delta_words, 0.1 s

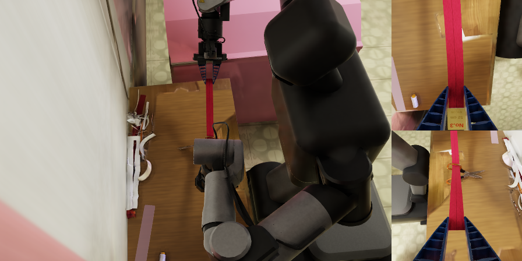R 52 1044 831, 1 76 -65, -100 -1 -2, 25. L 65 1053 387, 1 100 0, 100 -1 2, 24. Camera 1214, 0 86 51, 100 0 0

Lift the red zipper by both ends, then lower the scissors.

R right 3 up 35 tipaway 1 close 3 L left 3 up 38 tipleft 1 close 4
